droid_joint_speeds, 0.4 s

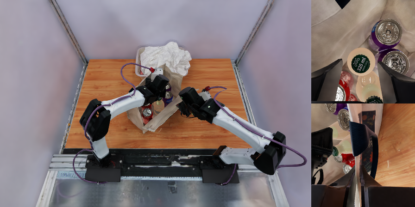R joints 47 68 60 -43 22 90, 247 -92 205, 66 15 -74, -55 -57 -61, 5. L joints -46 102 76 -19 -32 -27, 377 29 155, 80 -6 -60, -8 -100 0, 60. Camera -184 13 970, 50 2 -87, 1 -100 -2

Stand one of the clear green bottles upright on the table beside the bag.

[0.00, 0.00, 0.00, 0.00, 0.00, 0.00, 1.00, 0.00, -0.01, -0.02, 0.03, 0.00, 0.00, 0.94]
